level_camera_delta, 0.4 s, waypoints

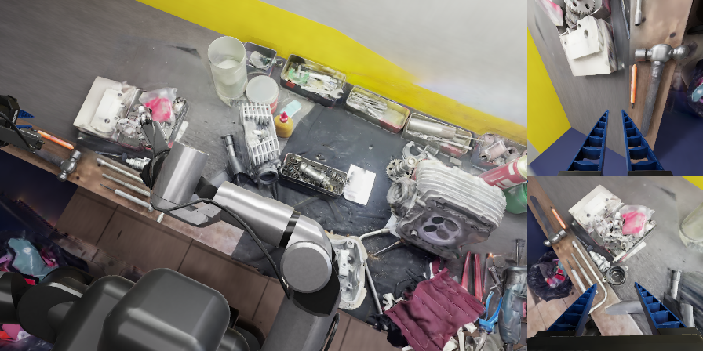R -233 885 284, -32 86 39, 86 9 50, 68. L -587 877 397, 16 90 42, -41 44 -80, 22. Camera 1004, 0 96 28, 100 0 0

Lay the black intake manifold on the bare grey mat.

done
